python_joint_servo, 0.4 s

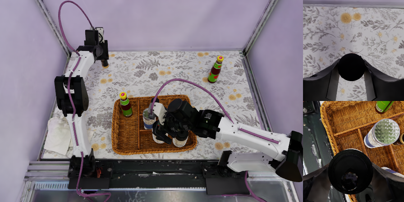R joints 61 65 53 -30 -10 -8, 128 -13 189, 20 73 -66, 96 -26 0, 66. L joints -1 126 110 -26 -1 -2, 586 296 148, 75 2 -66, 1 -100 -1, 40. Camera -183 2 953, 51 2 -86, 0 -100 -2
right.servo_j([1.072, 1.136, 0.921, -0.532, -0.176, -0.146])
right.gripper.move(0.066)
left.servo_j([-0.019, 2.198, 1.916, -0.455, -0.017, -0.039])
left.gripper.move(0.040)

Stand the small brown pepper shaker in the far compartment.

right.servo_j([1.042, 1.165, 0.887, -0.448, -0.245, -0.190])
right.gripper.move(0.024)
left.servo_j([-0.019, 2.143, 1.915, -0.483, -0.021, -0.059])
left.gripper.move(0.000)
